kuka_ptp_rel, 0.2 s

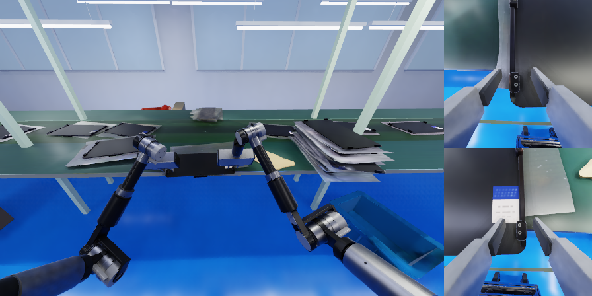R joints 157 -105 -110 -64 2 101 22, 736 -57 27, 52 3 -85, 6 -100 1, 36. L joints -127 -96 122 -103 5 111 -34, 714 265 27, 54 3 -84, 7 -100 0, 37. Torso joints 303. Base. Camera 136 -1 510, 85 0 -53, 0 -100 0

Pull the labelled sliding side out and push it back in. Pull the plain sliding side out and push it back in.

R: PTP_REL {A1 1.03, A2 0.00, A3 0.24, A4 -0.03, A5 0.04, A6 1.06, A7 -0.05}
R: GRIP(35.6)
L: PTP_REL {A1 -1.22, A2 -0.17, A3 -0.12, A4 0.13, A5 -0.47, A6 1.24, A7 0.21}
L: GRIP(36.4)
